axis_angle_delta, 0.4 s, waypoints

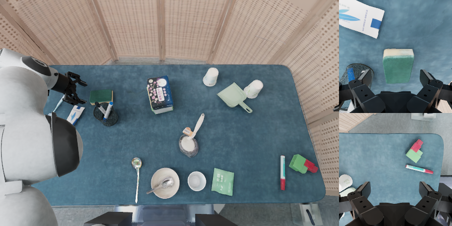R 419 -565 312, -1 0 -100, -100 -4 1, 85. L 619 385 79, 7 -47 -88, 99 14 0, 85. Camera 230 -18 856, 36 0 -93, 2 -100 1

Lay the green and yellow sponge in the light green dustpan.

right gripper: 8.5
left position: 1.0 -2.1 -5.3; rotation: 0.42 0.07 -0.90 1.2; gripper: 8.5
